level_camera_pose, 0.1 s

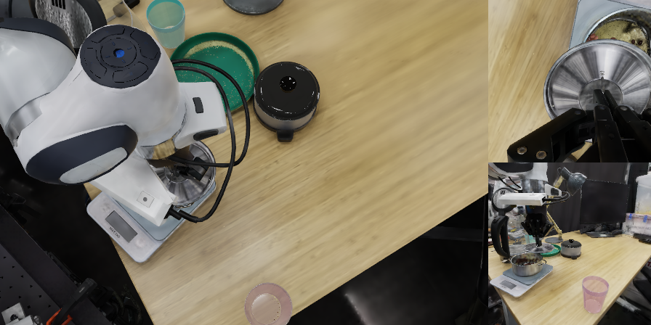R -107 721 241, 2 100 1, -85 1 53, 4. Camera 861, 0 94 33, 100 0 0
R473680310502600501415501553004

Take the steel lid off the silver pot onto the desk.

R488684315504600502421502561000
